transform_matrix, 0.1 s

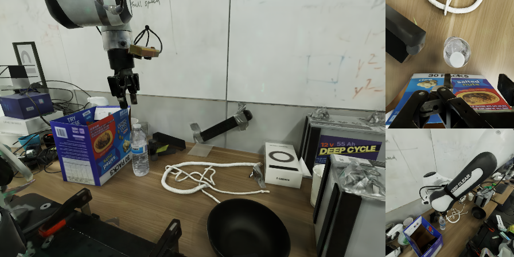R 472 226 278, 0 -4 -100, -97 -24 1, 60. Camera 1 -245 416, 84 42 -34, 44 -90 -3
matrix: 0.237 -0.972 0.000 0.472 -0.971 -0.237 -0.043 0.226 0.042 0.010 -0.999 0.278; gripper: 0.060

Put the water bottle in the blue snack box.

matrix: 0.263 -0.965 -0.004 0.473 -0.965 -0.263 -0.006 0.224 0.005 0.005 -1.000 0.288
